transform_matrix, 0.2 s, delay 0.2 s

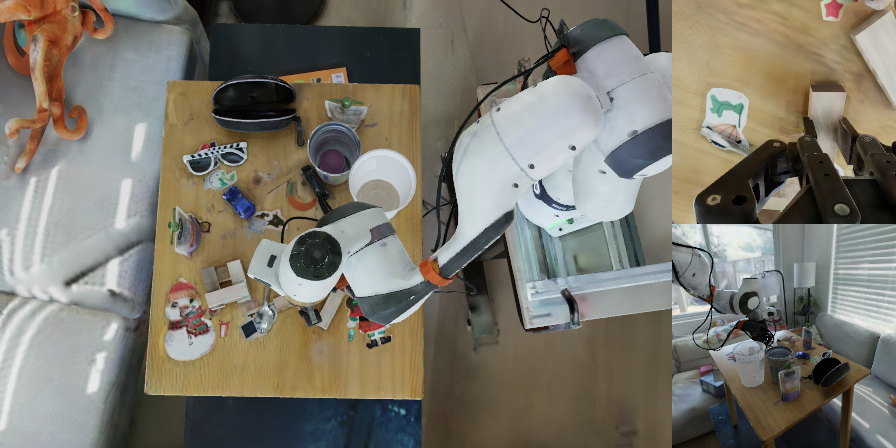R 579 171 20, 14 4 -99, -28 96 0, 24. Camera 528 294 1235, -3 -20 -98, -99 14 0
matrix: -0.951 -0.277 0.136 0.579 -0.275 0.961 0.039 0.171 -0.142 0.000 -0.990 0.020; gripper: 0.024

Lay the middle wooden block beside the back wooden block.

matrix: -0.953 -0.276 0.128 0.581 -0.273 0.961 0.041 0.172 -0.134 0.004 -0.991 0.020; gripper: 0.000
